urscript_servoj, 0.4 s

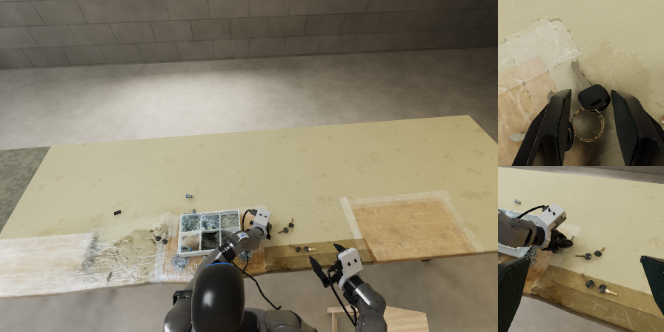R joints 38 -61 -109 -22 89 73 43, 164 -277 232, 88 37 -29, 37 -93 -5, 82. L joints -85 -4 -43 42 -70 46 43, 382 -138 16, 67 -37 -64, -49 -87 0, 30. Camera -114 -61 963, 65 -2 -76, -7 -100 -3
servoj([0.6570, -1.0612, -1.8975, -0.3889, 1.5515, 1.2738, 0.7575]) # right
rq_move(0) # right
servoj([-1.4814, -0.0687, -0.7539, 0.7323, -1.2294, 0.8026, 0.7434]) # left
rq_move(161) # left

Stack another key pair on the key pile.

servoj([-1.5778, 0.0229, -0.6261, 0.6035, -1.3759, 1.0051, 0.8633]) # left
rq_move(47) # left
